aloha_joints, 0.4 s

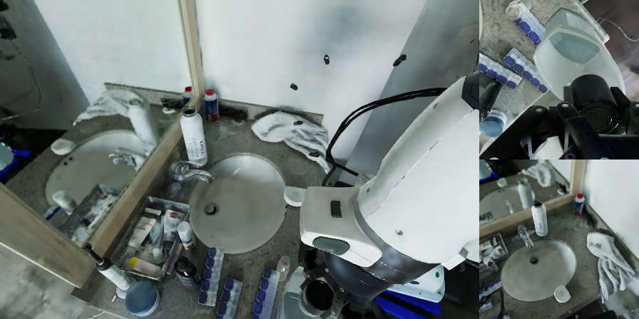R joints 22 -44 27 -147 22 114 -21, 225 315 288, 10 14 -98, -82 57 0, 41. Camera 293 451 700, 30 -61 -73, -90 -44 0
[0.379, -0.776, 0.472, -2.558, 0.388, 1.992, -0.363, 0.47]

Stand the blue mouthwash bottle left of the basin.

[0.369, -0.773, 0.472, -2.556, 0.388, 1.991, -0.372, 0.25]
